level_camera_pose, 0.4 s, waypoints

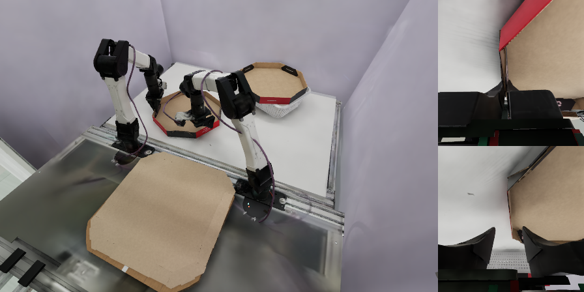R -58 677 751, 3 100 -2, -60 3 80, 55. L -337 713 897, 0 100 -3, 100 0 -9, 5. Camera 735, 0 74 67, 100 0 0
R486669438503600498440503580055 L416678474500600497600500491005

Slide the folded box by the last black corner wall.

R486662437501600499503501600056 L419677466500600497597501526000
